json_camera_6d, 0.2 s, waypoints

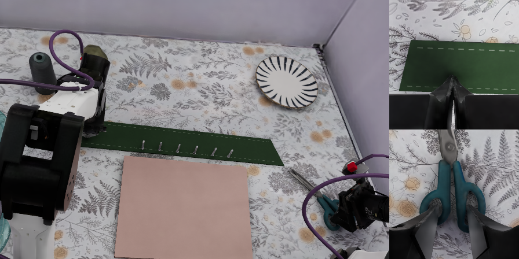R 365 211 985, -51 1 86, 79 -39 48, 41. L -260 5 951, -22 15 96, 97 8 21, 0. Camera 858, 22 -53 -82
{"right": {"position": [0.365, 0.211, 0.985], "rotation": [-0.338, -0.922, -0.188, 0.790, -0.386, 0.476], "gripper": 0.041}, "left": {"position": [-0.260, 0.005, 0.951], "rotation": [0.046, -0.985, 0.167, 0.974, 0.081, 0.213], "gripper": 0.000}}

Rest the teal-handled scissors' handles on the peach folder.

{"right": {"position": [0.365, 0.212, 0.988], "rotation": [-0.344, -0.919, -0.192, 0.786, -0.394, 0.477], "gripper": 0.000}, "left": {"position": [-0.262, 0.008, 0.959], "rotation": [0.047, -0.985, 0.163, 0.974, 0.081, 0.211], "gripper": 0.000}}
